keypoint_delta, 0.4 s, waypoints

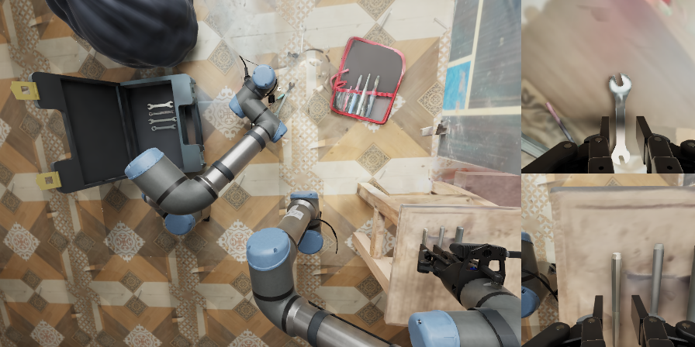R 361 620 -315, 0 100 0, 100 0 1, 26. L -87 1153 153, 0 100 0, -13 0 99, 25. Camera 1175, -11 97 -20, 99 12 0

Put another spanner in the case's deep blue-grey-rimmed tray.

R500500500505501500496501500 L500508498503500476497500524
